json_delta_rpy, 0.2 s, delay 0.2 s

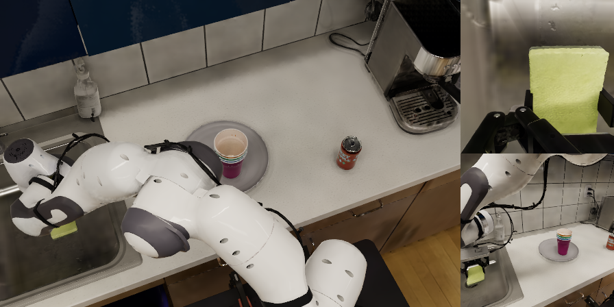R 533 467 150, -1 1 -100, -4 100 1, 66. Camera -188 245 1427, 50 -19 -85, -35 -94 0

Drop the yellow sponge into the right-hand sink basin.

{"arm": {"position": {"x": 0.4, "y": -0.6, "z": 0.2}, "rotation": {"roll": 0.0, "pitch": 0.0, "yaw": 0.2}, "grip": 1.00}}
